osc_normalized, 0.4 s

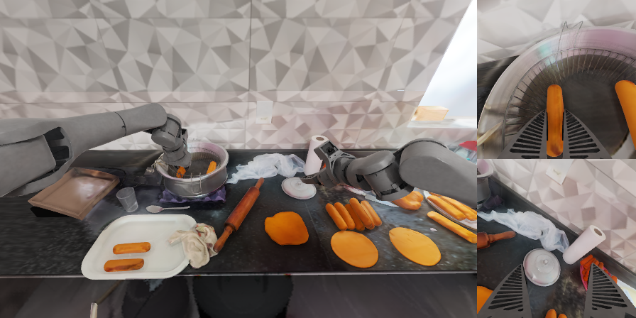R 629 -271 194, 82 -2 -57, 31 -82 47, 118. L 769 273 107, 56 12 -82, -7 -98 -19, 27. Base. Camera 51 26 620, 84 -1 -54, -1 -100 0

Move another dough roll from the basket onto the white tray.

[0.000, 0.000, 0.000, 0.000, 0.000, 0.000, -0.99, -0.013, -0.015, 0.064, 0.005, 0.013, -0.003, 0.57, 0.000, 0.000, 0.000]
